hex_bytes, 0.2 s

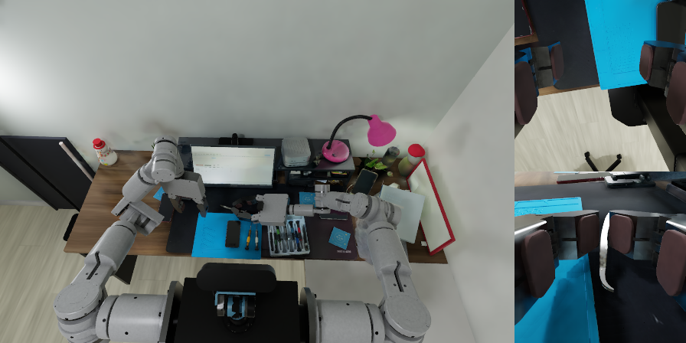R -112 1303 668, -94 30 18, 20 5 98, 16. L -269 1123 564, 0 100 0, 97 0 -23, 93. Camera 1334, 1 82 57, 100 -1 0

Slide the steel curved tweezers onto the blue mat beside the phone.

8147F082D800800800D7E80879D7D38017FD82B18E
